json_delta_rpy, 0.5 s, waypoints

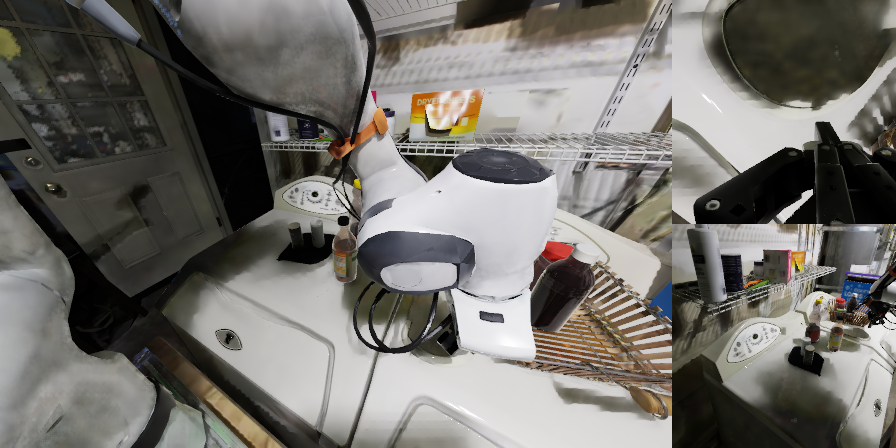R 350 -404 55, 20 -14 -97, 79 -56 25, 0. Camera 62 -322 441, 74 44 -51, 48 -87 -6

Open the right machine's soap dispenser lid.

{"arm": {"position": {"x": -2.5, "y": -7.5, "z": -34.9}, "rotation": {"roll": 0.1, "pitch": 0.3, "yaw": 0.1}}}
